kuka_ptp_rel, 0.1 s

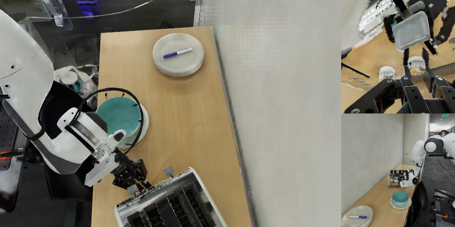R joints 0 48 -17 -112 -147 147 42, 622 -253 53, 64 -56 -53, -75 -28 -60, 27. Camera 701 -424 926, 3 45 -89, 100 -6 0

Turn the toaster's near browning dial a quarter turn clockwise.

PTP_REL {A1 -0.10, A2 -0.01, A3 0.06, A4 0.03, A5 -0.10, A6 0.11, A7 0.10}
GRIP(49.0)
